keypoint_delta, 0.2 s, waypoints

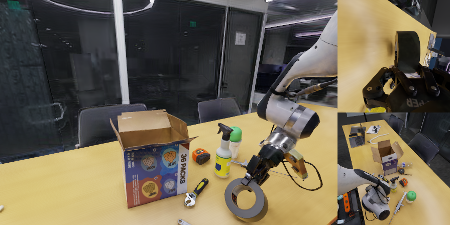R 278 432 476, -69 62 -38, -54 -79 -29, 50. Camera 529, 0 31 95, 100 1 0

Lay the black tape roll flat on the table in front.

R508510502519529510479468486
